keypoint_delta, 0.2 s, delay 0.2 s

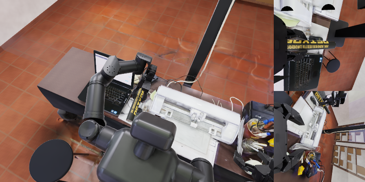R 542 861 183, 2 59 81, 100 -1 -2, 108. L 7 1027 571, -30 91 -27, -93 -21 31, 49. Camera 1135, 0 85 53, 100 0 0

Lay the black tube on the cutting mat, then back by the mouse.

L478536510503497502467494507
